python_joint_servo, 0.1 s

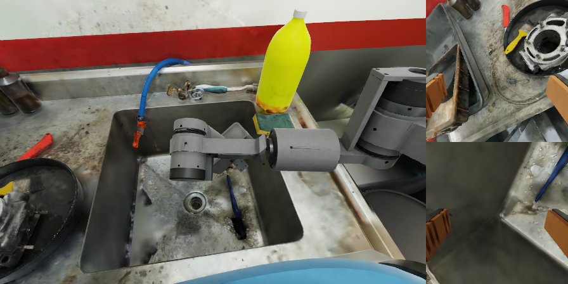R joints -8 108 -57 -127 -112 52, 432 -167 275, 27 -49 -83, -26 79 -56, 67. L joints -102 11 -113 -129 135 -7, 209 487 652, 64 3 -77, -50 -74 -45, 68. Base. Head -11 52. Camera 107 -10 781, 61 -14 -78, -19 -98 2
right.servo_j([-0.135, 1.893, -1.003, -2.219, -1.947, 0.911])
right.gripper.move(0.067)
left.servo_j([-1.785, 0.192, -1.973, -2.250, 2.357, -0.130])
left.gripper.move(0.068)
base.move(0.000, 0.000, 0.000)
head.move(-0.200, 0.900)

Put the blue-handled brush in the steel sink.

right.servo_j([-0.128, 1.952, -0.932, -2.387, -2.040, 0.730])
right.gripper.move(0.068)
head.move(-0.199, 0.898)
